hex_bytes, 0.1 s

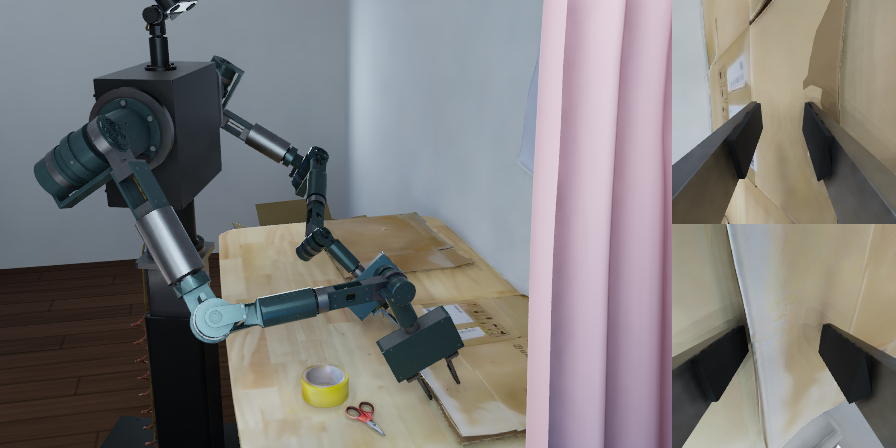R 215 780 1181, 43 90 10, 88 -44 20, 57. L 166 774 1452, 70 69 -20, -72 68 -16, 32. Camera 807, 0 34 94, 100 0 0

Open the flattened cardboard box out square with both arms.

8008008007F68047FD5C380080080080080080098B
